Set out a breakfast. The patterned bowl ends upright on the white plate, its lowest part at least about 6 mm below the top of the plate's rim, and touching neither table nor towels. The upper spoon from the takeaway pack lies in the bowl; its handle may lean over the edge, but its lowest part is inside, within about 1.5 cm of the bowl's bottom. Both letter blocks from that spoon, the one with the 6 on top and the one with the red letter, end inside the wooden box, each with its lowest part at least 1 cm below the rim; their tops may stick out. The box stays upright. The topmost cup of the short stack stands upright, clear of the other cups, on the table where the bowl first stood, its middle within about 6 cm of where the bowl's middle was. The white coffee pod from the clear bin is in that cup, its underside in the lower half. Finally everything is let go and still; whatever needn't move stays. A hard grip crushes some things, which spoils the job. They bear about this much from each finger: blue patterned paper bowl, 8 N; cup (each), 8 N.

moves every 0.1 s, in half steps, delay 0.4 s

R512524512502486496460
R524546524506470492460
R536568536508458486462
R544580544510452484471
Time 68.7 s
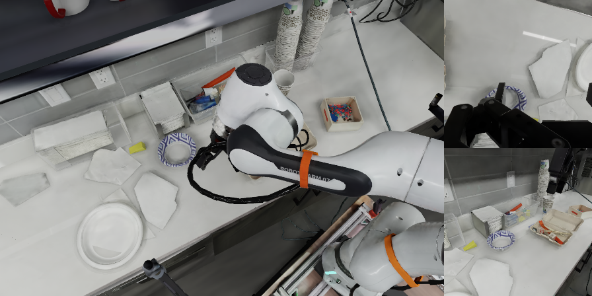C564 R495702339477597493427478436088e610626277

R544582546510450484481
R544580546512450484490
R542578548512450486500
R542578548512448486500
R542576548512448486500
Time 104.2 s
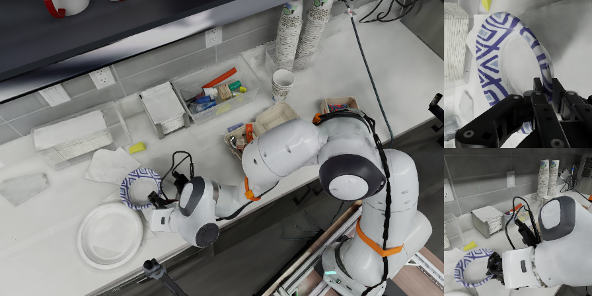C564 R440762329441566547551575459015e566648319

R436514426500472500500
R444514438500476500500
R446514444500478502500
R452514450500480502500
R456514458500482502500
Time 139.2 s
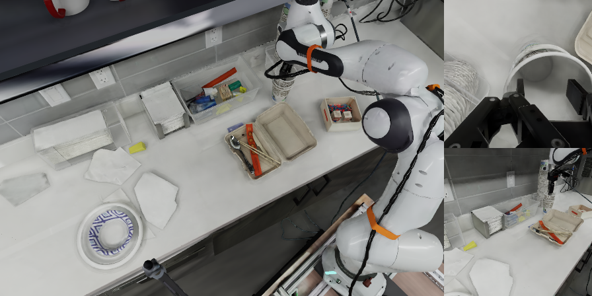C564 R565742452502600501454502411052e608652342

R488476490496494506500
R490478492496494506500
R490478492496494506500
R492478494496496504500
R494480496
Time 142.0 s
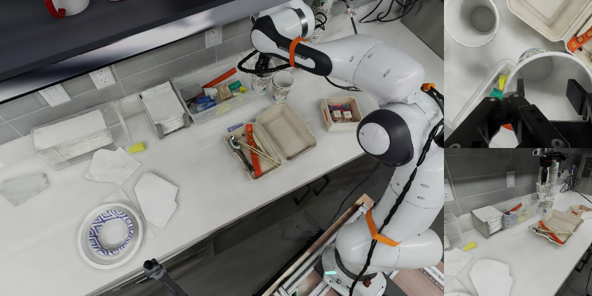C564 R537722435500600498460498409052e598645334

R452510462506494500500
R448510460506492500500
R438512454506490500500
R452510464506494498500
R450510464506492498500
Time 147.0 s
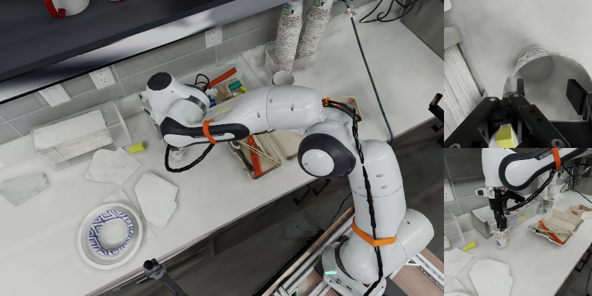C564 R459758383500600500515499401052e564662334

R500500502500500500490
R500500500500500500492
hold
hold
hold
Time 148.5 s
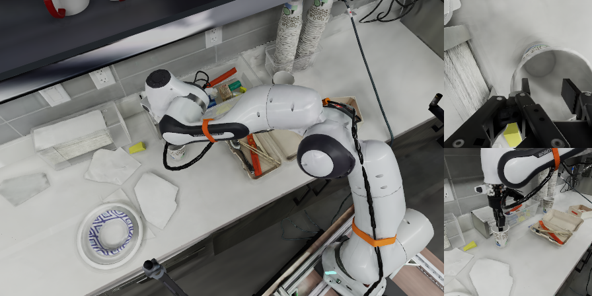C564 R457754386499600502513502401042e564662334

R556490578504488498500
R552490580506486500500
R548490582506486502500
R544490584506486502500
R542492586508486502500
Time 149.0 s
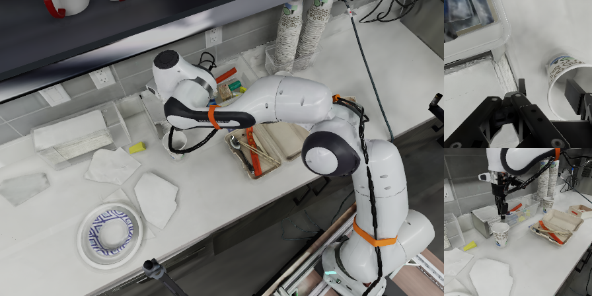C564 R463746399498600506516507401049e567660335

R540494588508486502500
R538498586506486504500
R536500588506486504500
R538502590506486504500
R536504590506488504500
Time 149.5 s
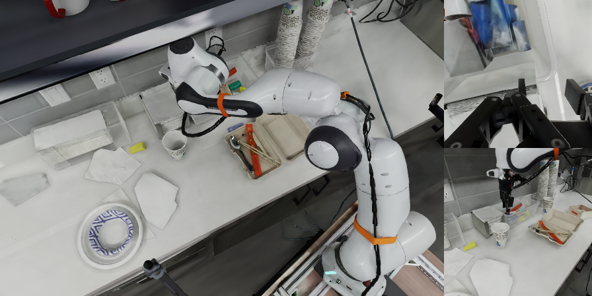C564 R472744415498599512521512403049e571661338

R536512588508488504500
R534520588508486504500
R532524582506486502500
R522520560504488502500
R516520552504490502500
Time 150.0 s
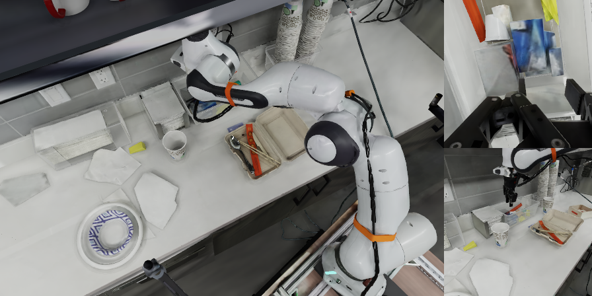C564 R480744431495598517526517405049e573664342

R514520544504490504500
R514520540504492504500
R514520536502492502500
R514516532502492502500
R510514528502492502500
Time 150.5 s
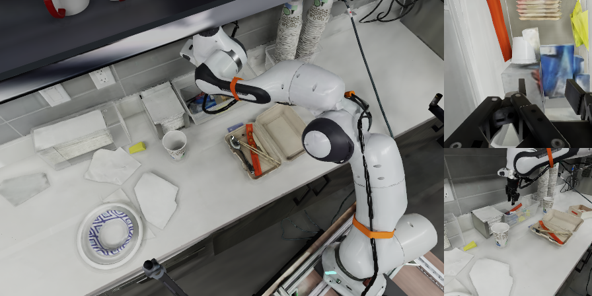C564 R486747444494598521530522407049e574669346

R510512524502494502500
R510510522500494502500
R512510522500494502500
R512510522500494502500
R510508518
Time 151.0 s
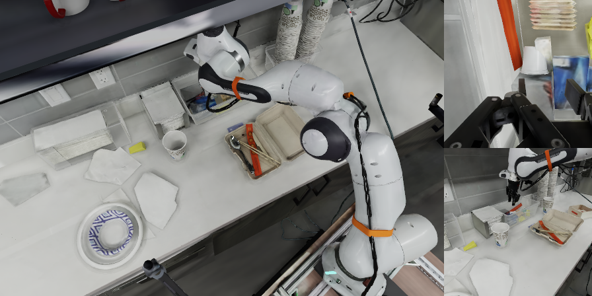C564 R487751449493597523532524408049e574672348

R506506512
R504504508
R504502506
R504500506
R504500506
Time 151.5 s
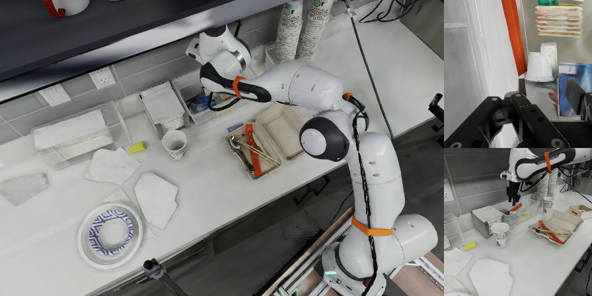C564 R489752452492597523532524409049e574674348

R504502506
R502502502
hold
hold
R496500496
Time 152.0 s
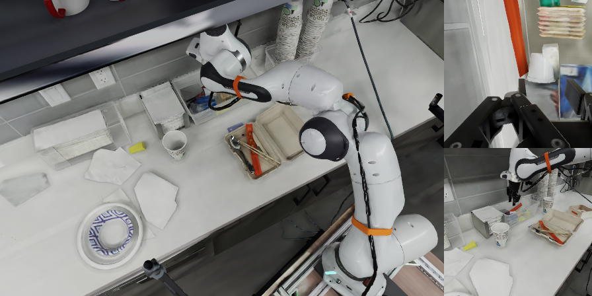C564 R489752452492597523534525409049e574674349

R496498496
R496498496
hold
hold
hold
hold
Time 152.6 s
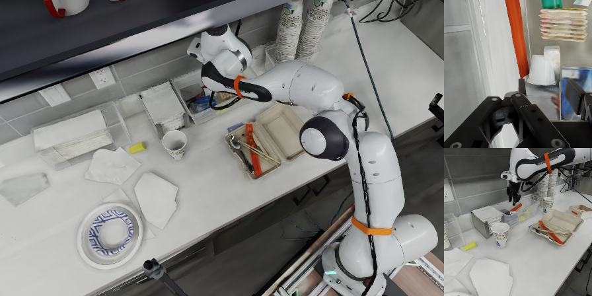C564 R489752453492597523534525409049e574674349

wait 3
R494522498
R488540498
R482552500
R482542502
R484536508
R488528512
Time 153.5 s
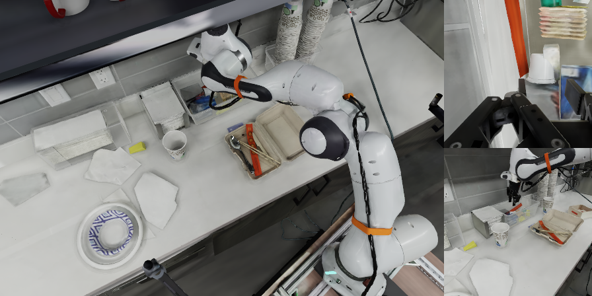C564 R489753452491597522534524409049e574675349

R492522516506500498500
R492520516508500498500
R494520516508500498500
R496518516508500496500
R498518516508500496500
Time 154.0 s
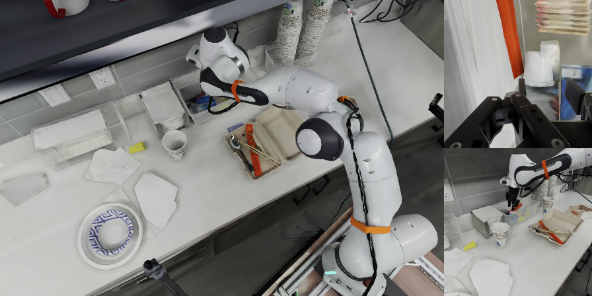C564 R487761452490597520534523409049e573679351

R498518516508500496500
R498512516508500496500
R500506514508500494500
R500502514508498494500
R502500512508498494500
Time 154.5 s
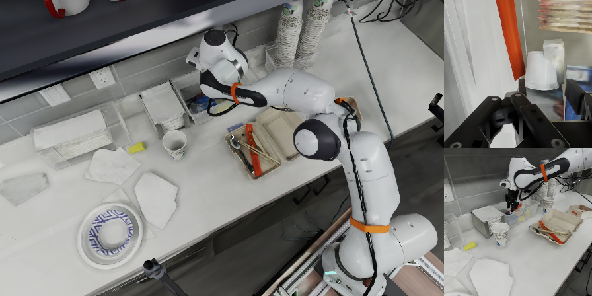C564 R486765452489597520534523409049e572682351

R502500510508498494500
R504500510508500494500
R502500510506500496500
R502498506
R502498504
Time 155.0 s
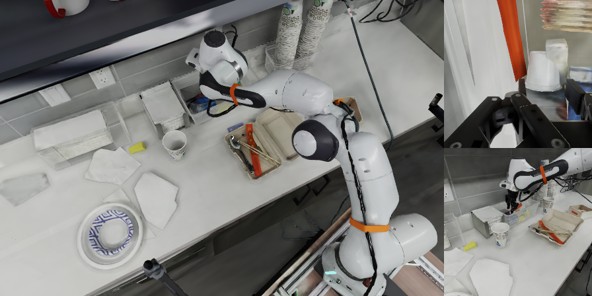C564 R485766453488597521534523409049e572683351

hold
hold
hold
R498510500
R496520500
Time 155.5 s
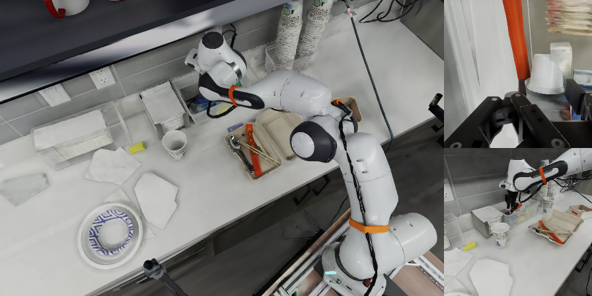C564 R485766454490597523535525410049e571684351

R494520500
R492524502
R492522504
R492522504
R492522506
R492522506
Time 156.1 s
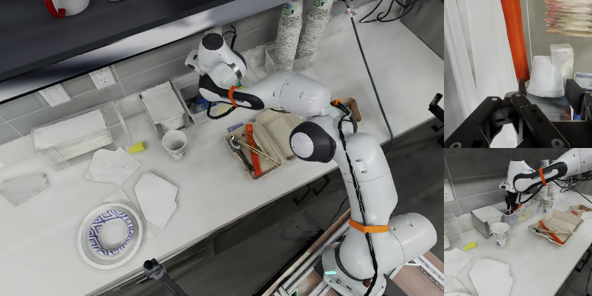C564 R486768454491597523535525410049e571685351

R492520506
R492518504
R494516502
R496514502
R498514502
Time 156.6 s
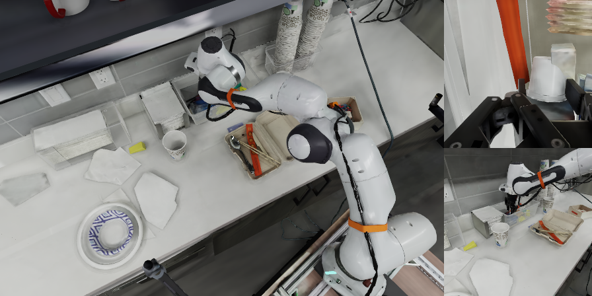C564 R485772455491597523535525410048e569687351

R498514500
R500514500
R500514500
R500514500
R500514500
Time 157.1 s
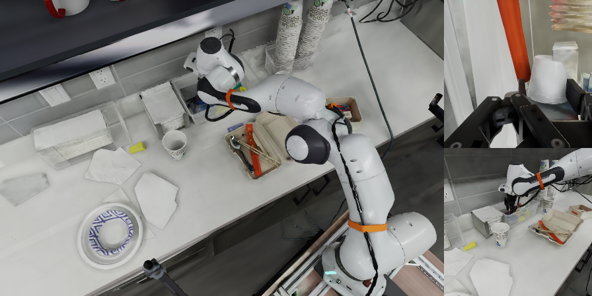C564 R484772455490597524535526410048e569689351

R500514500
R500512500
R500512500
R500512500
R500512500
R500514500500500498460
R500512500500500498460
R500514500500500498460
R502512502500500500464
R502510504500500500467
R502510504500500500467
R502510504500500500467
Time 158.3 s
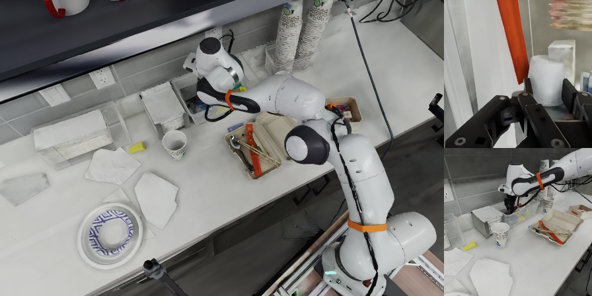C564 R483772455491597524535526410035e568689351

R502510504
R502510504
R502510504
R502510504
R504494504
R504480502
R504466502
R504452502
R506434500
R508420492
R512386476
R516358462
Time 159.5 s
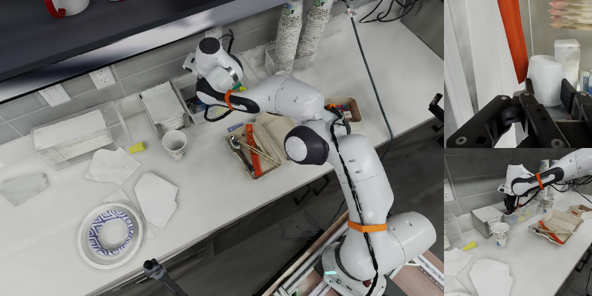C564 R483772455491597524535526410034e568689351

R520338448494498500490
R524334436492498500490
R526380438490498498490
R526430446490498498490
R522472456490498498490
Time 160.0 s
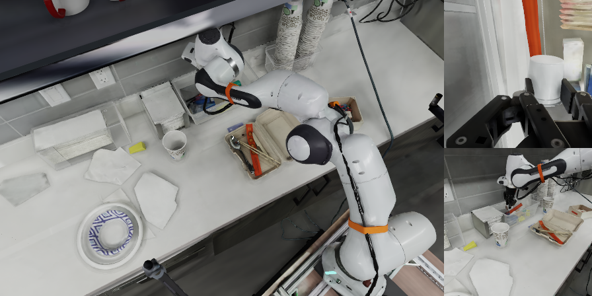C564 R483757457490596528534529411034e569684350

R518496462490498498490
R514498466490498500490
R512492468490498500490
R510488472492498500490
R510494474494498498490
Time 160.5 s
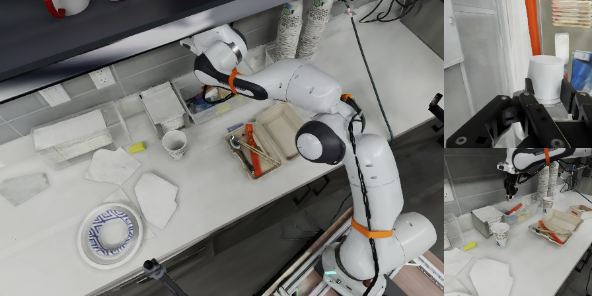C564 R484740453491596528534529411034e571672346

R506502478
R502510486
R500512494
R500508500
R498504504
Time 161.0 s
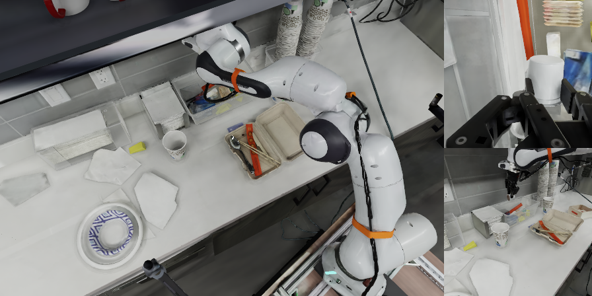C564 R486738451490596525533527410034e573670346

R498500508
R496498508
R496498506
R496498506
R496498506
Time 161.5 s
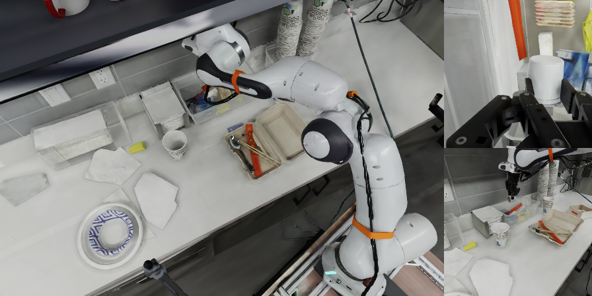C564 R487740448492597523535525409034e574668345

R496498506
R496498506
R496500504
R496502504
R496504502
R484496476496506500490
R474490448494512500490
R464482424492516500490
R474482428492516498490
R480480418492518496490
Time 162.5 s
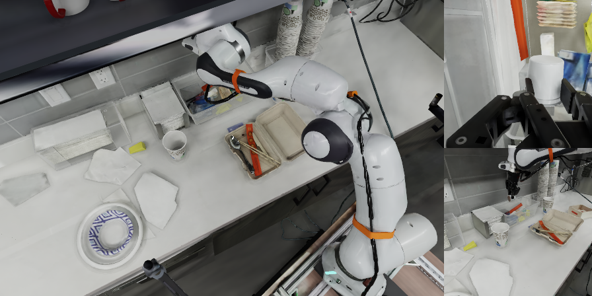C564 R486739449491597524535525410034e573668345

R488482410490522494490
R487484400488524492490
R494488414490520492490
R494490412492520494490
R492496410492522494490
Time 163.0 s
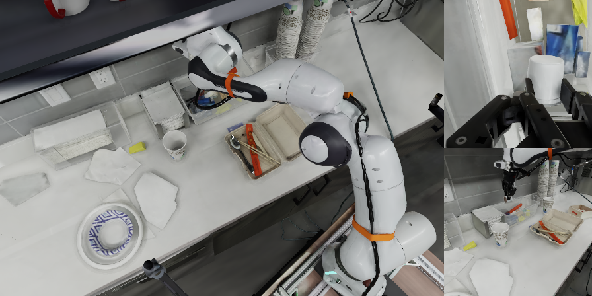C564 R478737439490597520528522407034e571667342

R491498402490524492490
R498498416492520492490
R496496414492520492490
R494496410492522494490
R489498402490524494490
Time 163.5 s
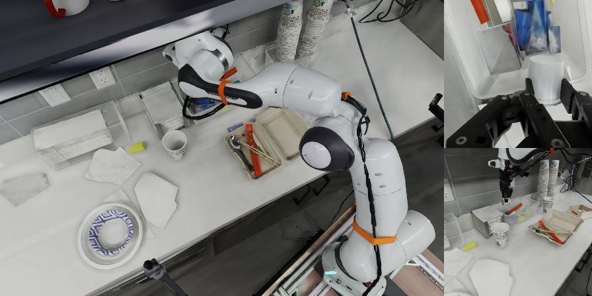C564 R472736425493599515519516403034e569663338

R498498418492520492490
R498500416492520492490
R496502414492522492490
R491504408492522492490
R496502420494520494490
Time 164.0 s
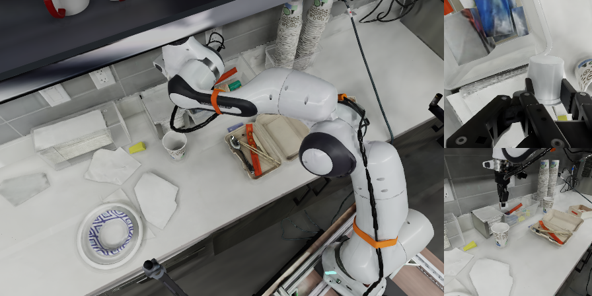C564 R466736411495599510509510401034e567660334

R500504428494518494490
R506504438494516494490
R508504444496516494490
R510502450496514492490
R510502454498514492490
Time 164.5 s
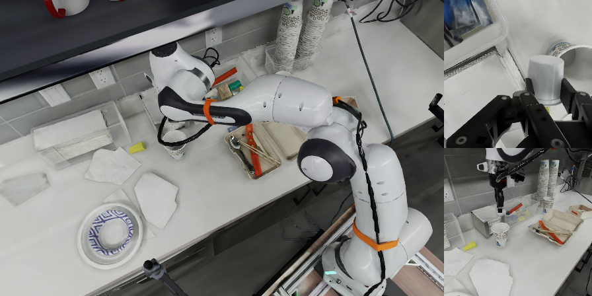C564 R460737397496600505500505400034e564659331

R512500460498512494490
R514500466498510494490
R516498468498510494490
R516498470500510494490
R514498468500510494490
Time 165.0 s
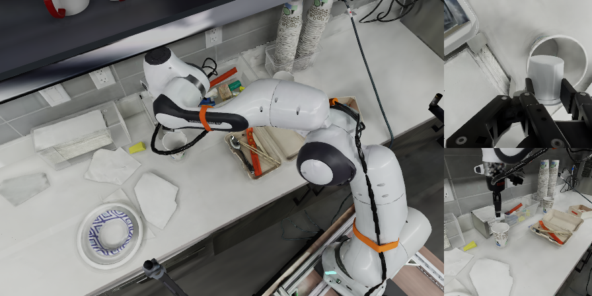C564 R457739389497600502494502400034e563658329

R516498472500508494490
R518496478500508494490
R520496482500506494490
R520494486500506494490
R522494486500506494490
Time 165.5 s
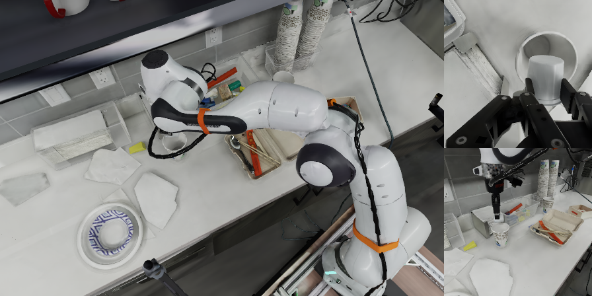C564 R456740386497600500491500400034e562658328

R522494486500506494490
R518494488502504496490
R514496492
R510498496
R506500502
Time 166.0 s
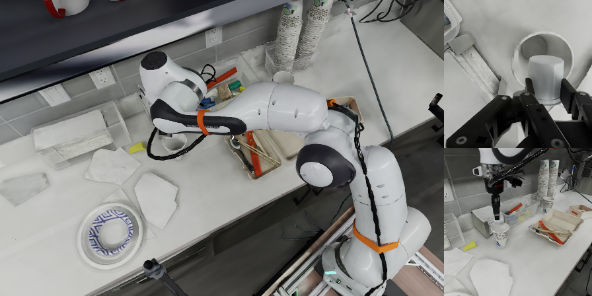C564 R456740385498600500490500400034e562658328

R502502506
R500504508
R498504506
R496502504
R494500504
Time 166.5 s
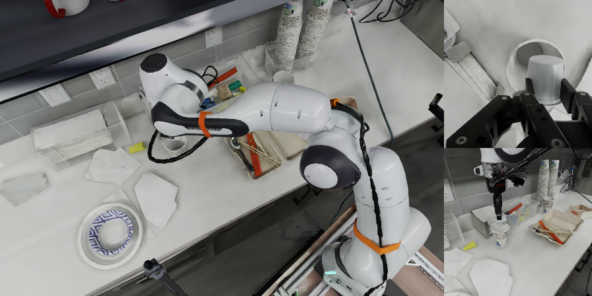C564 R458739382500600500489500401034e564655327

R492500502
R494500502
R496502502
hold
hold
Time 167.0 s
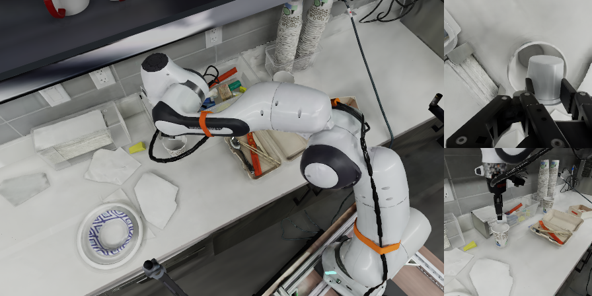C564 R459739383500600500488500401034e564655327

hold
R494524500
R488546500
R488566502
R490578504
R492558504
R496552506
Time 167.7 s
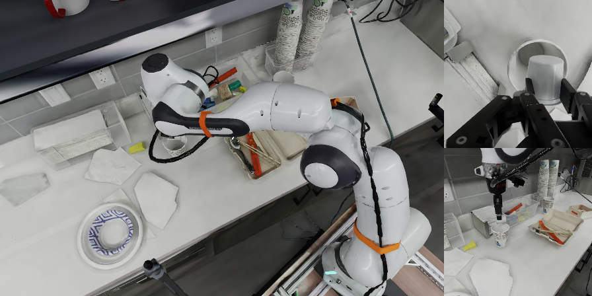C564 R458740383499600501488501401033e564655327

R496544506
R496542506
R496532504
R496530504
R496526504
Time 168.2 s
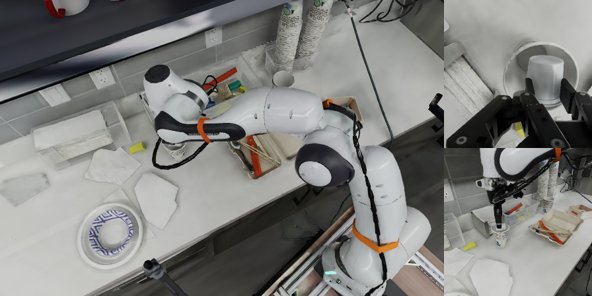C564 R457751383499600499489499401033e562658329

R496526506
R496526506
R496526506
R496526504
R496524504
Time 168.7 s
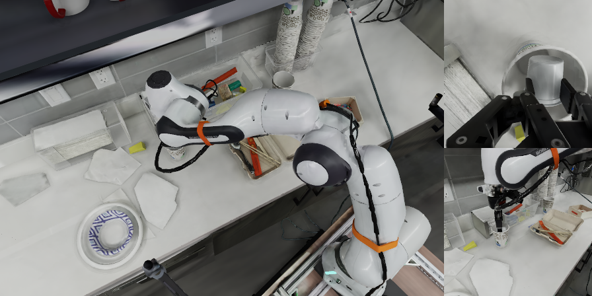C564 R457756383499600499489499401033e561660330

R496518504
R496512504
R496508504
R496506504
R496504504
